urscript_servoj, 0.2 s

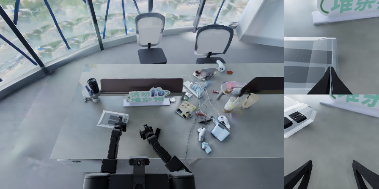R joints -16 15 42 -96 -19 -16 38, 467 -31 52, 77 38 -50, 45 -89 2, 72. L joints 13 -4 -5 95 9 -5 -52, 517 152 79, 80 -20 -57, -21 -98 4, 1. Camera -52 -12 1211, 62 0 -79, -1 -100 0
servoj([-0.2753, 0.2666, 0.7397, -1.6670, -0.3318, -0.2707, 0.6556]) # right
rq_move(73) # right
servoj([0.2258, -0.0611, -0.0940, 1.6529, 0.1567, -0.0902, -0.9145]) # left
rq_move(253) # left

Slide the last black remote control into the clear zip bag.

servoj([-0.1783, 0.2255, 0.7304, -1.7843, -0.2070, -0.4396, 0.6964]) # right
rq_move(71) # right
servoj([0.2249, -0.0567, -0.1000, 1.6541, 0.1547, -0.0915, -0.9129]) # left
rq_move(255) # left
